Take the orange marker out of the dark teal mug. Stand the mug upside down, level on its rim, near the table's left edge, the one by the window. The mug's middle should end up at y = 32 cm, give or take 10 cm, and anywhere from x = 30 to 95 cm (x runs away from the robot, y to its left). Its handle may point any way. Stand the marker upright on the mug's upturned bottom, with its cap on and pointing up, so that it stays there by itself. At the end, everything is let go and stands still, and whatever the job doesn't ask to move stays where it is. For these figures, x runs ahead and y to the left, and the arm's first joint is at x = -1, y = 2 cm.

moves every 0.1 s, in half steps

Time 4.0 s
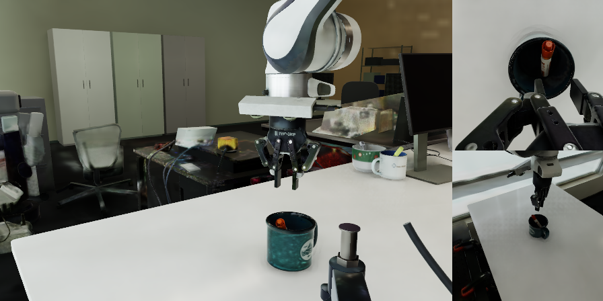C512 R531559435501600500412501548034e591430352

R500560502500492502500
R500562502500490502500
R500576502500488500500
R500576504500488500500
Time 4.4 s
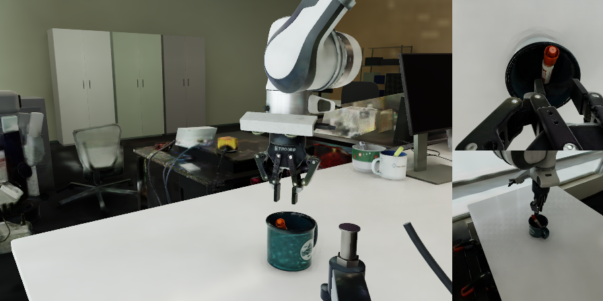C512 R531568435500600500411500546034e589432356

R500574506500488500500
R502560506500488498500
R502552508502490498500
R502540508502492498500
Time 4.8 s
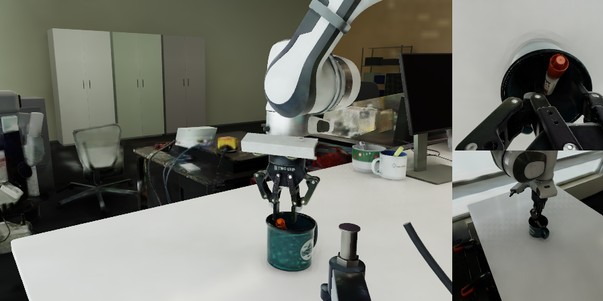C512 R531578434499600499410500544034e586436361

R502534508502492498500
R502528508502494498500
R502522508502494498500
R502520510502494498500
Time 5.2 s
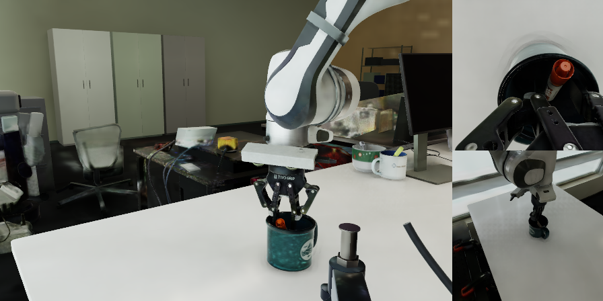C512 R531582434499600499410500543034e585438363

R502518510502494498500
R502520510502494498500
R502518510502494498500
R502514510502494498500
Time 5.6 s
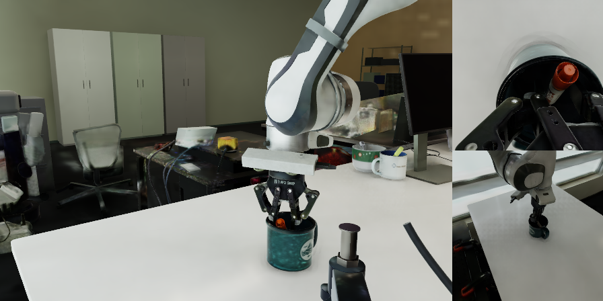C512 R531585434499600499410499543034e584439364

R502508510502494498500
R502504510502494498500
R502500510502494498500
R500500510502494498500
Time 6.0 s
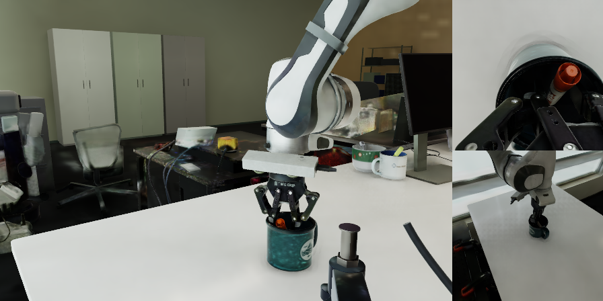C512 R531585434499600499409500542034e584439365

R500500508
R498500506
R498500504
hold
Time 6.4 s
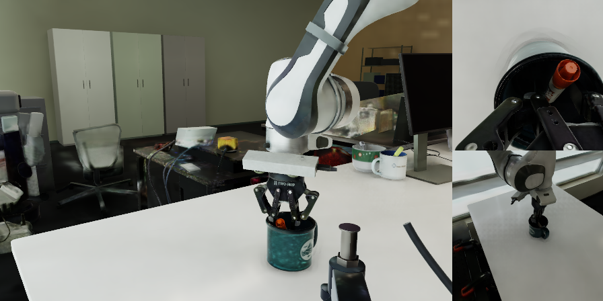C512 R531585435500600500409500541034e583439365

hold
hold
hold
R502500500500500498465
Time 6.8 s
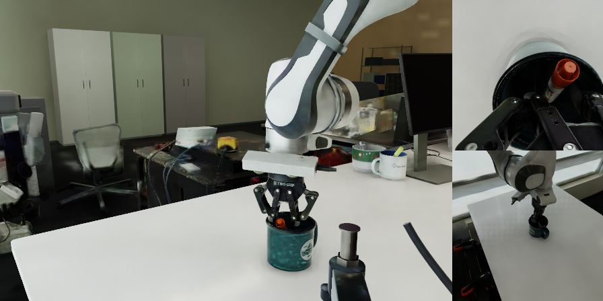C512 R531585435500600500409500541033e583439365

R502500500500500498465
R500500500498500500468
R500500498498502500477
R500500498498502500483
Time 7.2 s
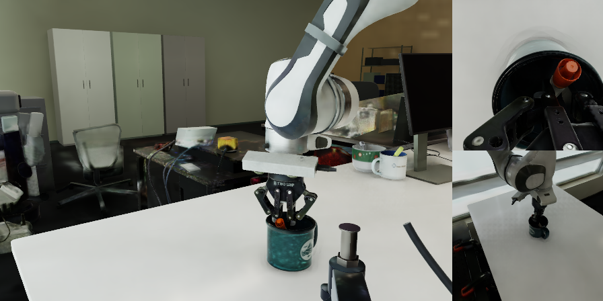C512 R531585436500600500408500540017e583440365

R500500498498502500483
R500500496498502500483
R500500496
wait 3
R500476498496504502490
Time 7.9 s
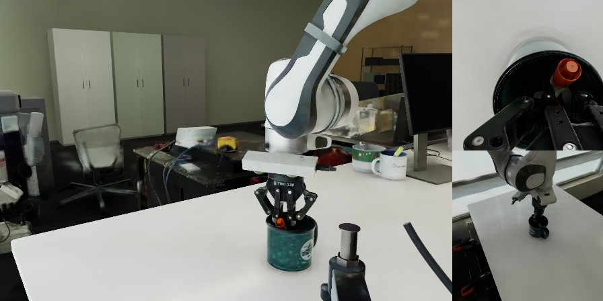C512 R531585435500600500409500540017e583439365

R500452498490508504490
R498406498484512509490
R496366498479514513490
R486346505473518519490
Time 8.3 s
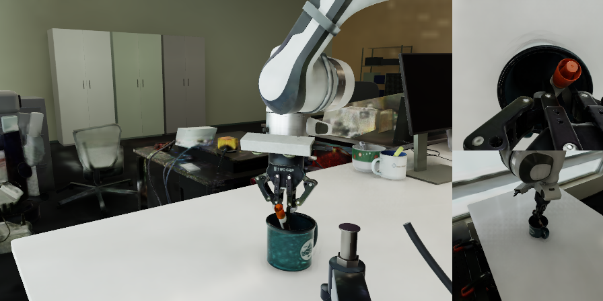C512 R531576436497600491412502548017e586437363

R478340509469520523490
R457374522467522526490
R440412535467524528490
R426462548469524527490
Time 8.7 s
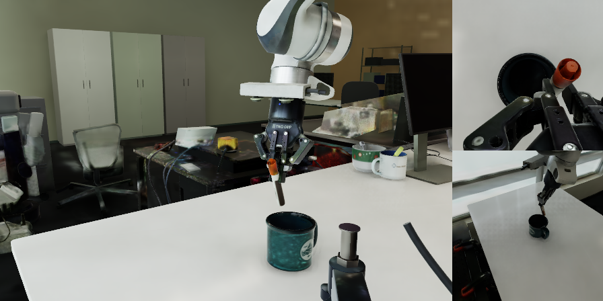C512 R526556438483596476419501559017e590435362

R417500558469522527490
R423522556473518523490
R421538558475518521490
R421544562477518521490
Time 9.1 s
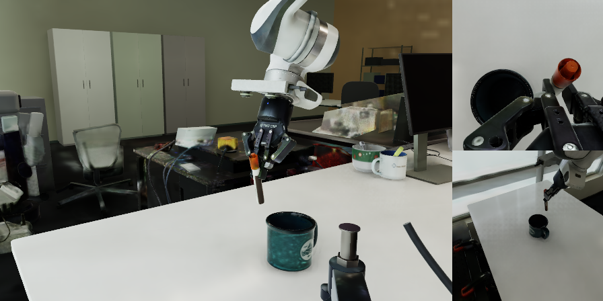C512 R516557445470589466425501566017e588443372

R417542564477520523490
R419548564479520521490
R423556562481520521490
R425562560481518519490
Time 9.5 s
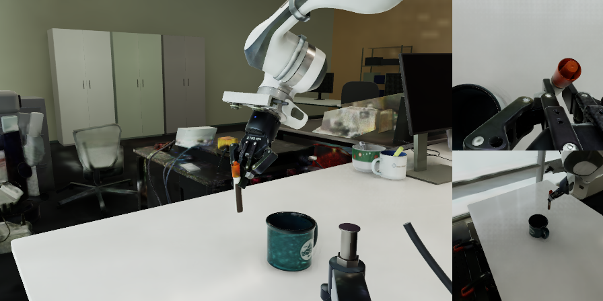C512 R505565452459582460431500572017e586455383

R435570553485516517490
R448572546489512513490
R460560536492510510490
R471552529496508506490
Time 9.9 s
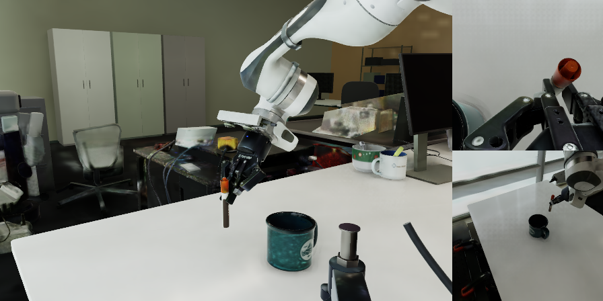C512 R499575456453577458434501575017e583467390

R477542525498506504490
R483532521500506504490
R485528519
R487524517
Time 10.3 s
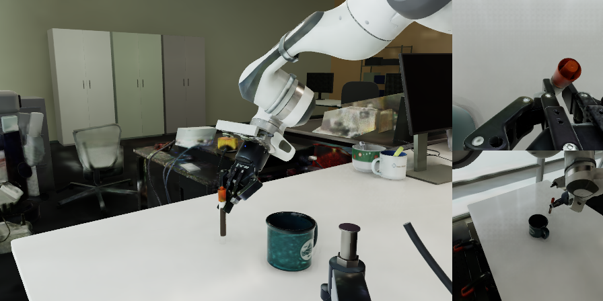C512 R498581457452576457435502576017e583472392

R487522515
R489516515
R489518515
R489518515
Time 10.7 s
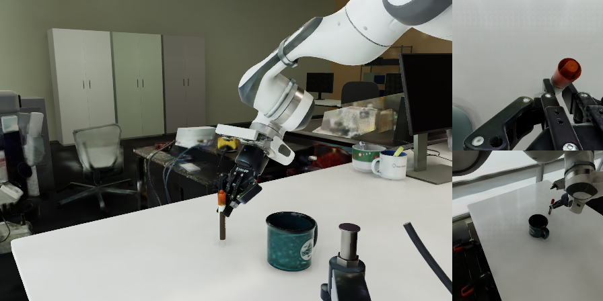C512 R498583457451576456435502576017e582474393

R489516515
R487516515
R487516515
R489514515
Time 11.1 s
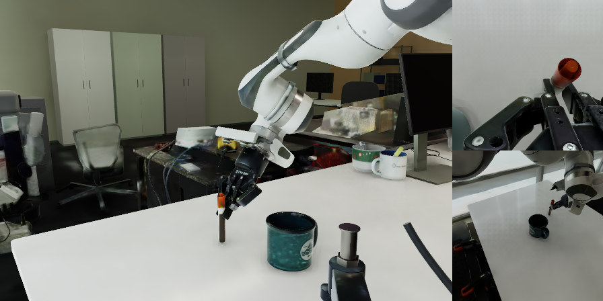C512 R497584457451575456435502576017e582475394

R489512515
R489508515506502500490
R489506515506502500490
R491506514506502500490
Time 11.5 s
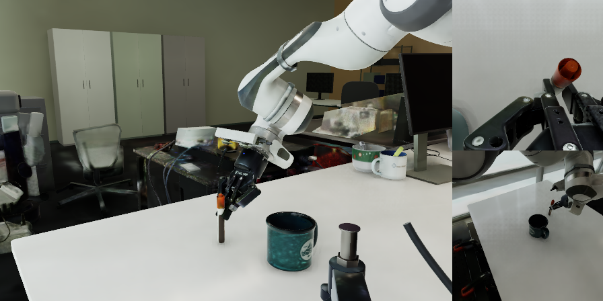C512 R497585458451575456435502576017e582476394

R493506514
R495508512
R496506508
R498504504
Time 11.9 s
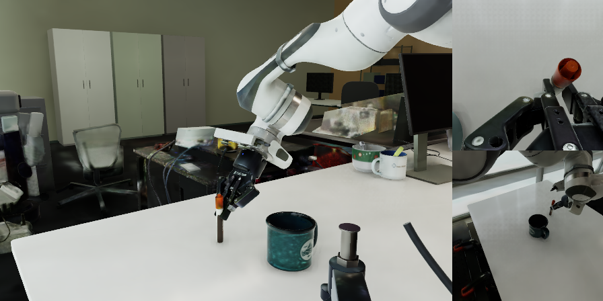C512 R496586459450576458436500577017e582476394

hold
hold
hold
hold
R502500500500500500531
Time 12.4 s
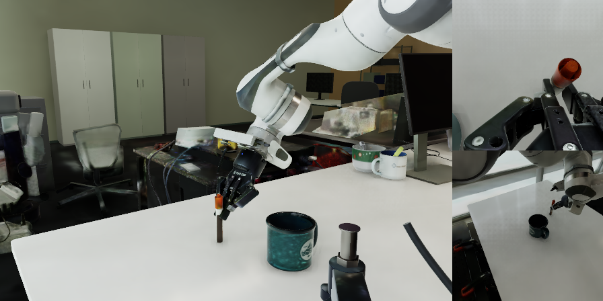C512 R496586459450576458436500577017e582476394

R502500500500500500531
R502500500500500500531
R502500498500500500523
R502500498500500500515
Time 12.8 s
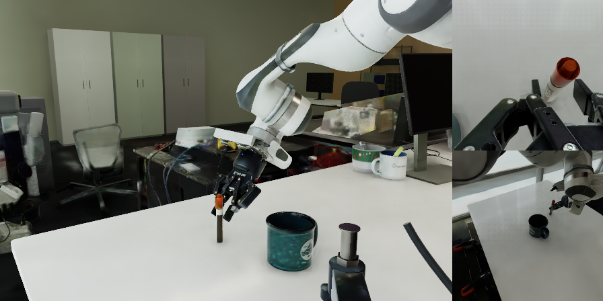C512 R496586459450576459436500577045e582477394

R502500498500500500506
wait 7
R515474511
R529448521
R556414533
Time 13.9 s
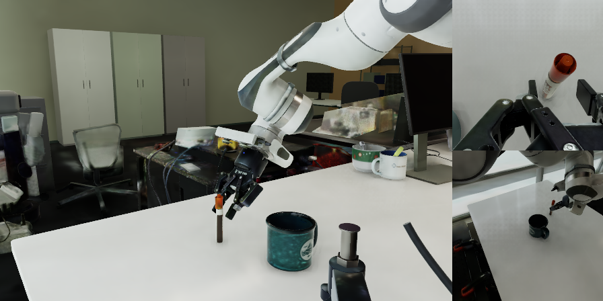C512 R497584461450576460437499578048e583475394

R580384538
R597390521
R604408503
R605432483496496496500
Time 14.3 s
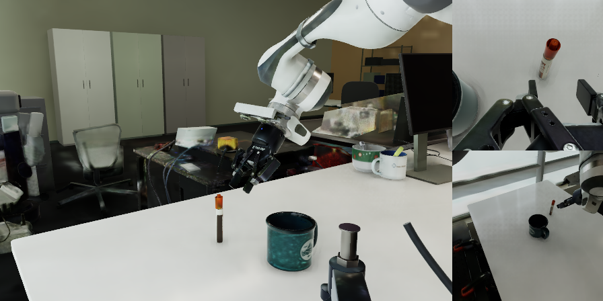C512 R509570468448576461438498578048e589469393

R581458472496496496500
R582472460496496494500
R586478454496496496500
R599478449498496496500
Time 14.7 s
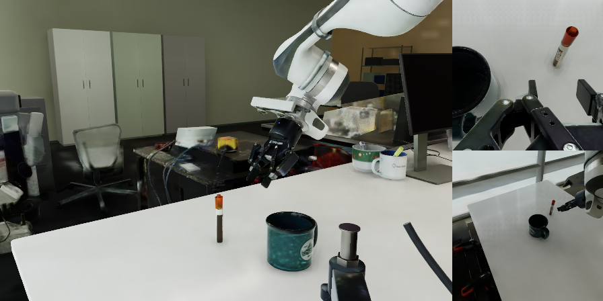C512 R519567466449576460437499578048e594462391

R584478454
R588478454
R590480452
R597482451
